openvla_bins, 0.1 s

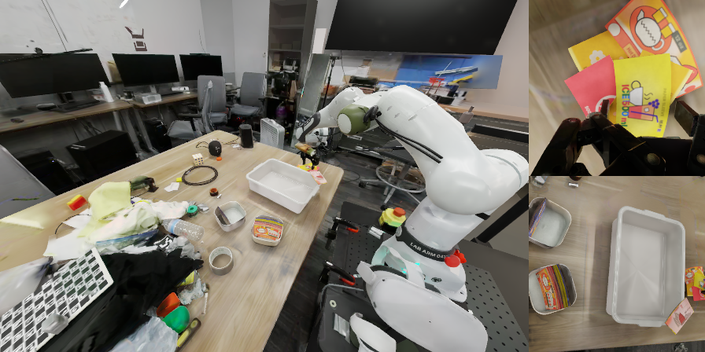R 304 -66 1208, -2 82 57, -59 -47 66, 74. Camera 657, 3 -81 -59

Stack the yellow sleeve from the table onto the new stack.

128 128 129 129 128 128 202
